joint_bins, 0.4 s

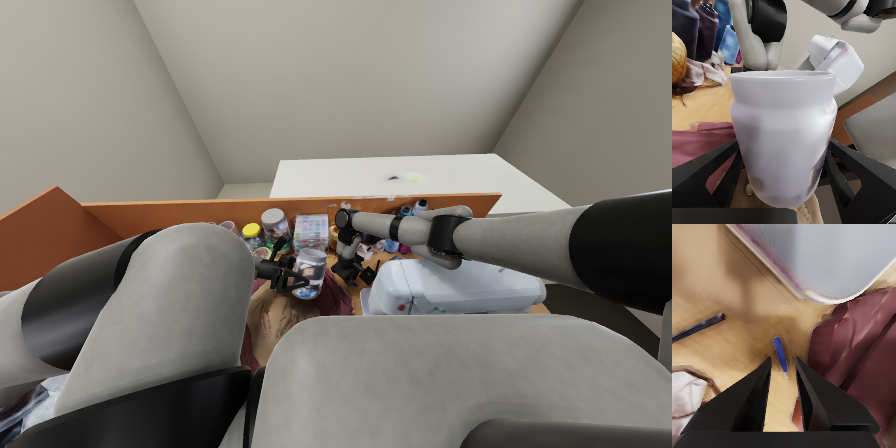R joints -41 -3 -66 -54 -103 -81 -31, 392 6 24, -18 -17 -97, -71 70 1, 29. L joints -9 76 -41 -107 58 2 -68, 345 147 144, -7 -97 -22, -78 -8 62, 86. Torso joints 659. Base. Camera 63 62 653, 70 -1 -72, -1 -100 0

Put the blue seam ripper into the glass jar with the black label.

125 121 117 142 108 137 152 87 128 128 128 128 128 128 128 129 128 128 128 128
